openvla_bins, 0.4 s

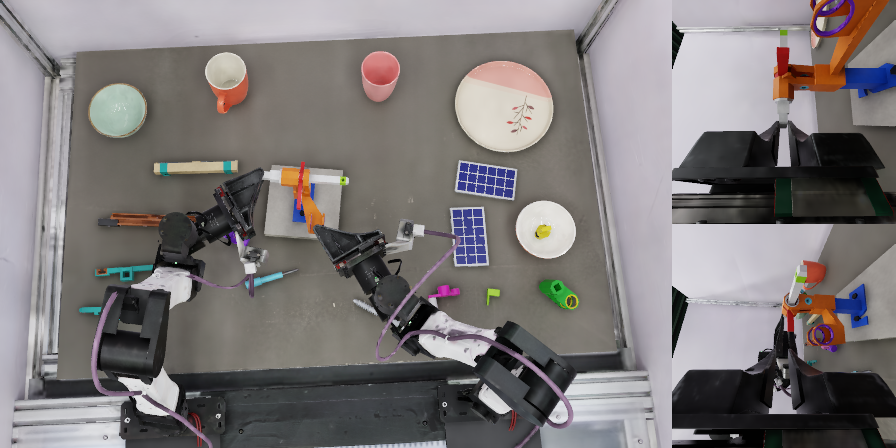R -23 13 1286, -49 -83 26, 8 26 96, 18. L -141 -85 1332, 87 -48 12, 1 25 97, 12. Camera 1441, 0 -26 -97

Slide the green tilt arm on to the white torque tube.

150 133 127 122 145 99 116 128 128 128 128 128 128 0
